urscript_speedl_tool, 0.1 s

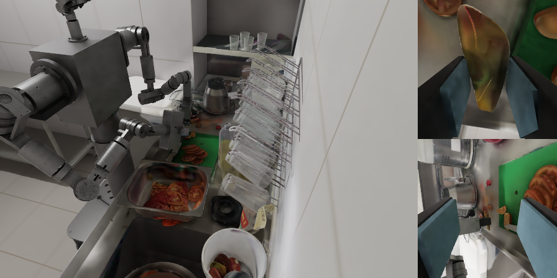R -100 660 893, 45 51 73, -15 85 -51, 46. L -124 824 1189, -5 100 0, -4 0 -100, 29. Camera 888, 0 63 78, 100 0 0

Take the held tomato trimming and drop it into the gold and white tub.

speedl(in_tool([0.000, 0.000, 0.000, 0.00, 0.00, 0.00]), a=5) # right
rq_move(111) # right
speedl(in_tool([0.077, 0.104, -0.034, -0.17, 0.16, 0.60]), a=5) # left
rq_move(199) # left
